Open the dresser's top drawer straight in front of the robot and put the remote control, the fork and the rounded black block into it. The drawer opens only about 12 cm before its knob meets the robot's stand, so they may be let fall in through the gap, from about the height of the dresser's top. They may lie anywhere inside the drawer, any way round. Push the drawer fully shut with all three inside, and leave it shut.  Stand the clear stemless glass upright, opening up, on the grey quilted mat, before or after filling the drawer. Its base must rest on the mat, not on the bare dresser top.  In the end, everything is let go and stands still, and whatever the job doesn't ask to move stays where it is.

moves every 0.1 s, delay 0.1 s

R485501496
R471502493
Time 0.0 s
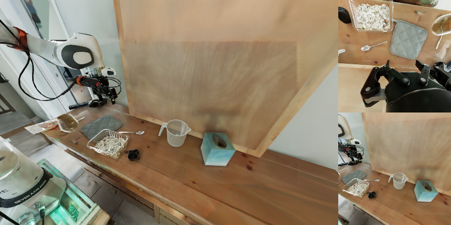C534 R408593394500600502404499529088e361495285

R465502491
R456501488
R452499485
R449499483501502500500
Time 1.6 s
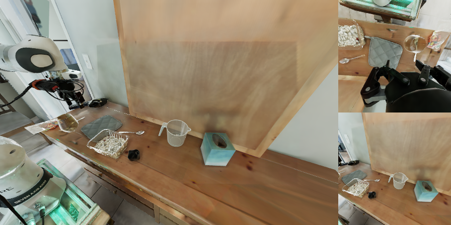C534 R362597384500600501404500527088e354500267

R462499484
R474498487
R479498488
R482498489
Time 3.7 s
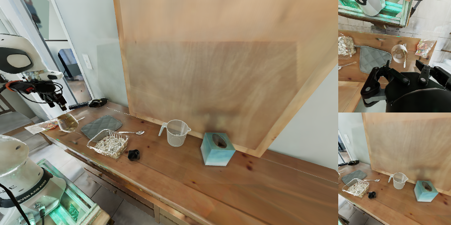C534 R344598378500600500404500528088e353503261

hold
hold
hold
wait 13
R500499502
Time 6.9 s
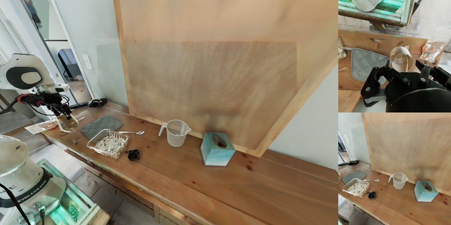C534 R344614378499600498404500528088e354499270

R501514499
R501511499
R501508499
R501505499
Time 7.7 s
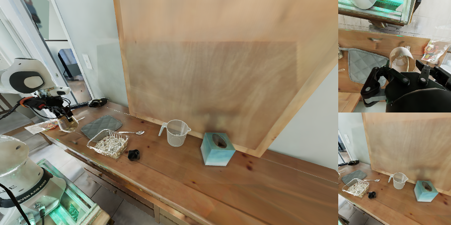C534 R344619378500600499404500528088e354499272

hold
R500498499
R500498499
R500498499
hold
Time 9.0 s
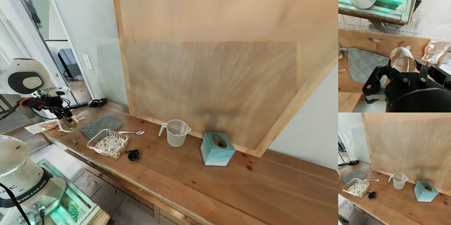C534 R344618378500600500404500528078e353499271

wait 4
R500488500
R500475500
R500464501
R502455503
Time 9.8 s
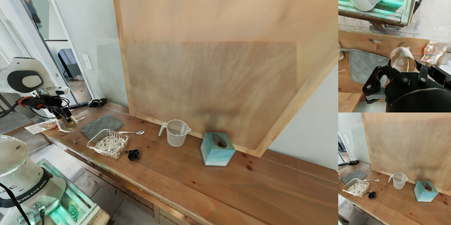C534 R343616377500600498404500528078e353499270

R503464503
R504476502
R505487501
R505493501
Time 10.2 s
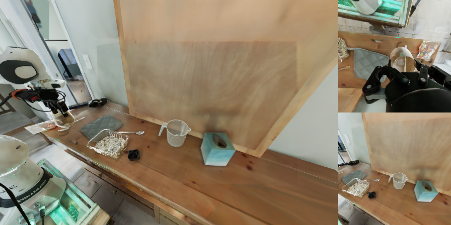C534 R342608378499600499404499529078e353501266

R505494501
R505495502
R503495502
R502497501
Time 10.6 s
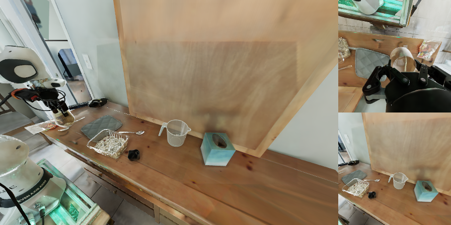C534 R343607378500600499404500529078e353501265

hold
hold
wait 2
R514501504
R529501508
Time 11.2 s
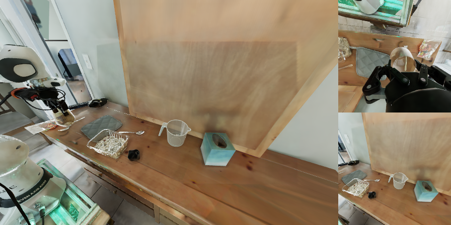C534 R344606378500600499404500529078e353501265

R530501509
R536502511
R539503513
R536504513
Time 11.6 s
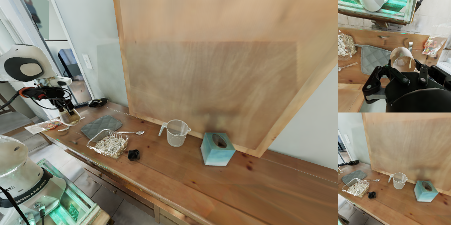C534 R353605380501600500405501530078e353501265

R539505516
R541505518
R537505519
R540505520
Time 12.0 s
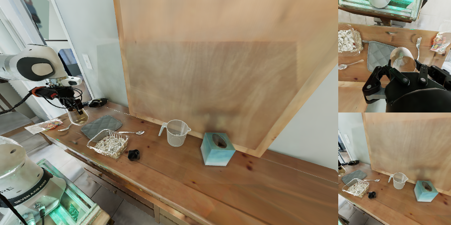C534 R365605381501600499405501531078e354500269

R542506522
R538506521
R540508521
R539509521
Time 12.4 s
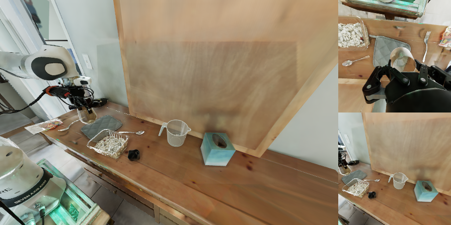C534 R377605385501600499405501531078e355498274

R535509520
R527516518
R519521516
R513523513
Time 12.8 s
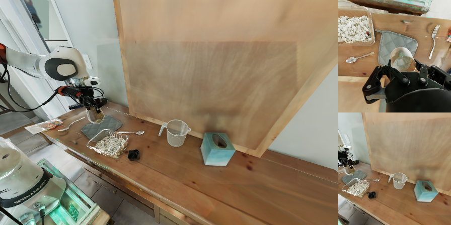C534 R387606388500600499405501531078e357496280

R508523511
R505521509
R504519508
R503517507
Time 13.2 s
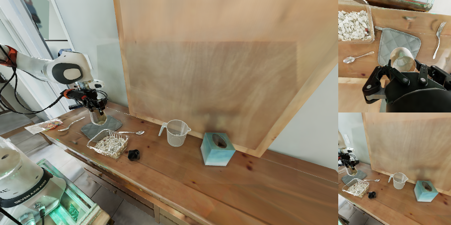C534 R388611389500600498405501531078e359496285

R503517506
R503518505
R502518504
R502516503
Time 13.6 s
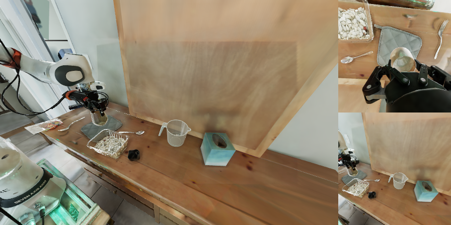C534 R389613390500600498405500531078e360495287

R502513503
R502511503502498500490
R502509503502498500490
R502509503502498500490
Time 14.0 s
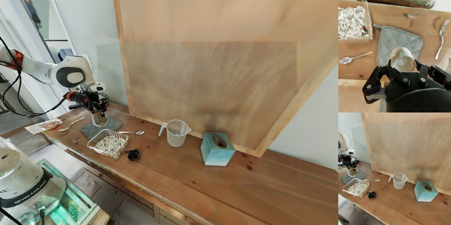C534 R389615390500600498405500531078e360495288

R502509502502498500490
R501508501
R500506501
R499503501
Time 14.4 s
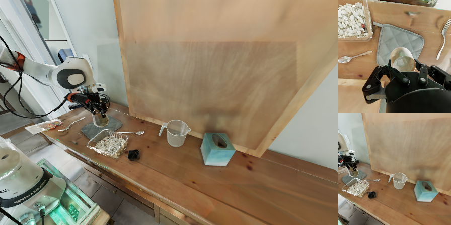C534 R389616390500600499404500529078e360495289

R499503501
R499502500
R499502500
R499502500500500500514
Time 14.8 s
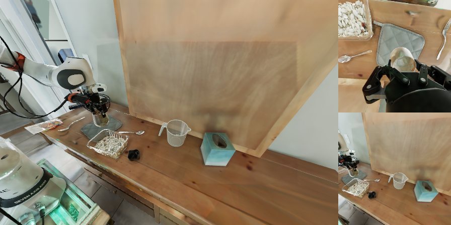C534 R390616391500600499404500529078e360495289

R499502500500500500510
R499502500500500500510
R499502500500501500505
R499499500
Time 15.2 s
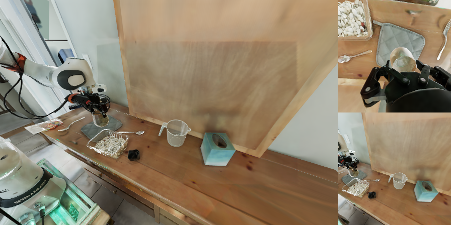C534 R390617391500600500404500528088e360495289

R499497500
R499496500
R499496500
R499496500
R499496500
R499496500
R499481500
R499466500
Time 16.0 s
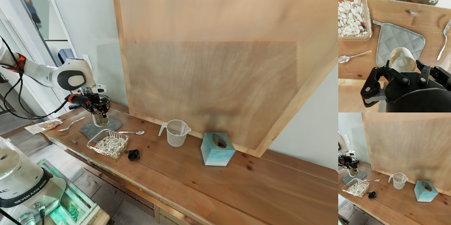C534 R389617391500600500404500529088e360495289

R501454495
R503448491499503501500
R510460478498511501491
R518473466496518502491
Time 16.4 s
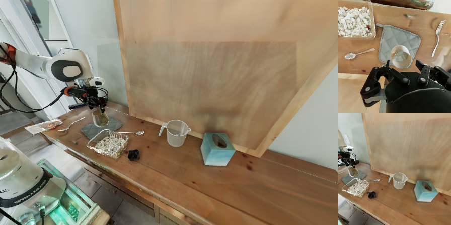C534 R390605391501600501405500530087e358496283

R516487469496516501493
R518494465496518502493
R519498461496520501493
R516500465496517501493
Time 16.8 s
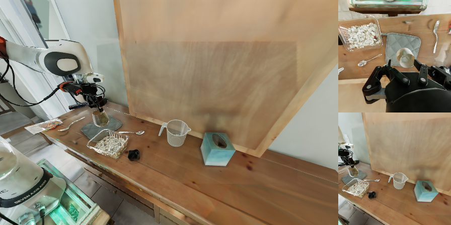C534 R395599383499600498411500546075e354497277

R518498461496519501492
R519497458496521501492
R516498464496518500494
R519497461496519500493
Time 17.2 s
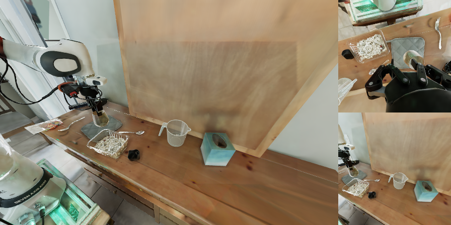C534 R401598373496600496423500564063e350499273

R521496458495521500493
R517497465496517500493
R518496465495519500496
R518496464495521500500
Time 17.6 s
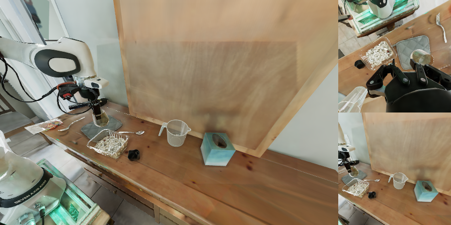C534 R406597365494600494435500576056e347501270

R519495463494524501500
R520494463493526502500
R519493464493527503500
R519492467493527503500
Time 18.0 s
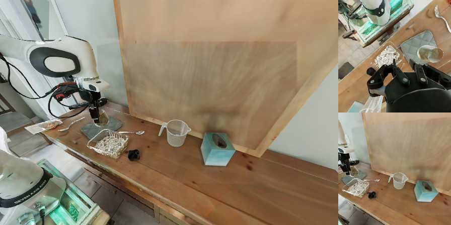C534 R411595356490599493455502589052e344502269

R520490469493527503500
R519489471493527503500
R519489471492528504500
R518490472492528504500
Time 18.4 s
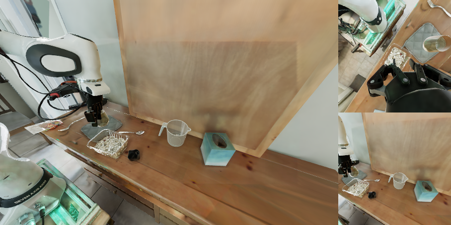C534 R416593348484598492484505599052e342502271

R517493473492528505500
R517496473492528505500
R516500474492528506500
R515503474492528506500
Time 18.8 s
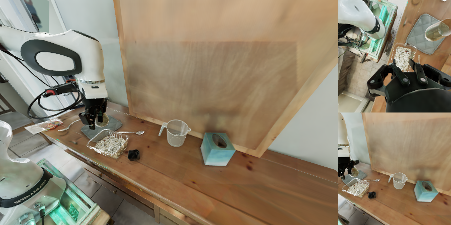C534 R420591341480598493509509599052e340501273

R512506475493527507500
R511508476494527508500
R508510477496528509500
R507511478497528509500
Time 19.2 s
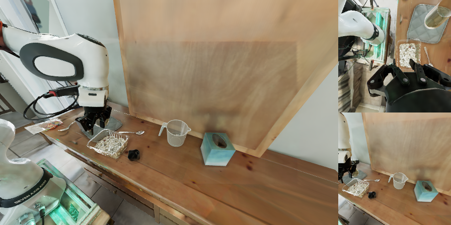C534 R424592334474596495535514593052e341501276

R505514479498529509500
R503517479498528510500
R500521479498528510500
R499524479498528509500
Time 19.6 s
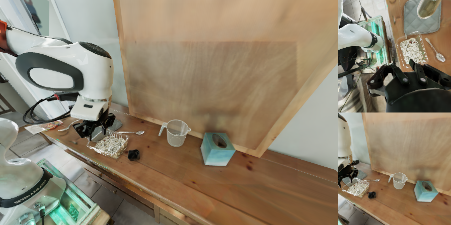C534 R426595328467594503558518579052e342500278

R499527479498529509500
R500529480499529508500
R501531480499529508500
R501532480499529507500
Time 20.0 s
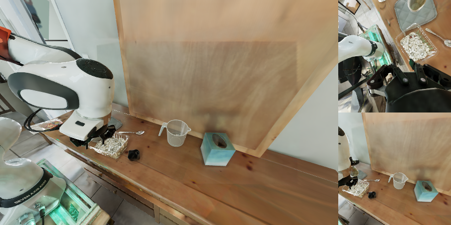C534 R426601321462592512576524560052e343499280

R500532480499529507500
R500532480499529507500
R499532481499529508500
R498531483499529508500
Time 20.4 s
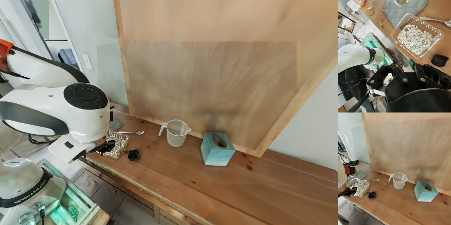C534 R426609315461589522588529537052e344498282

R496531485499529508500
R495531486499529508500
R493531488499528508500
R491531490499528508500
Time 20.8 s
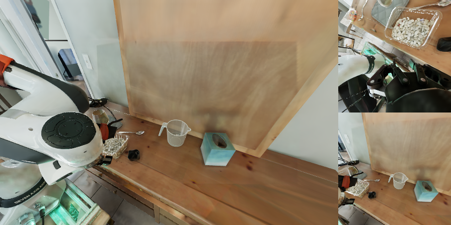C534 R425617310463587533593535511052e346498283

R485537493501525510500
R479542494503521512500
R481537496504515511500
R477538499504513511500
